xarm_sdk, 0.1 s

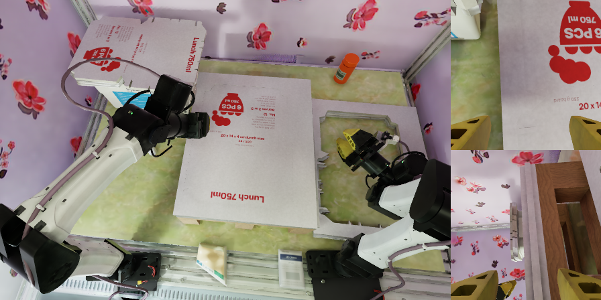R 335 -326 131, 80 61 -3, -4 1 -100, 42. L 353 104 202, 53 -23 -82, -19 -97 16, 57. Camera -6 10 803, 41 1 -91, -1 -100 -2
right.set_servo_cartesian([335.0, -325.9, 131.4, -91.7, 1.8, -52.8])
right.set_gripper_position(386)
left.set_servo_cartesian([352.9, 104.3, 201.8, 169.2, -33.8, -4.9])
left.set_gripper_position(521)

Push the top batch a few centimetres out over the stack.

right.set_servo_cartesian([334.8, -325.7, 131.1, -91.7, 1.8, -52.8])
right.set_gripper_position(383)
left.set_servo_cartesian([347.5, 106.4, 170.4, 171.9, -28.4, -5.4])
left.set_gripper_position(522)
